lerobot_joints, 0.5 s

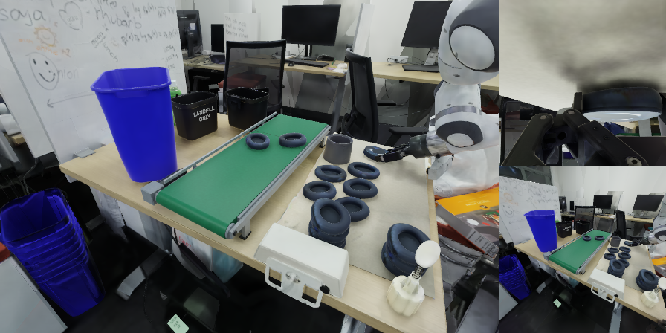R joints 2 59 -44 -109 129 118 -132, 603 -361 15, 79 8 -61, -11 99 0, 75. Camera 180 481 465, 72 -45 -53, -53 -85 0
{"j1.pos": 2.0, "j2.pos": 58.8, "j3.pos": -43.9, "j4.pos": -109.1, "j5.pos": 128.9, "j6.pos": 118.1, "j7.pos": -132.2, "grip.pos": 84}

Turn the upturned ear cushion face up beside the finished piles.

{"j1.pos": 3.6, "j2.pos": 51.1, "j3.pos": -45.7, "j4.pos": -114.4, "j5.pos": 121.9, "j6.pos": 118.1, "j7.pos": -122.8, "grip.pos": 62}
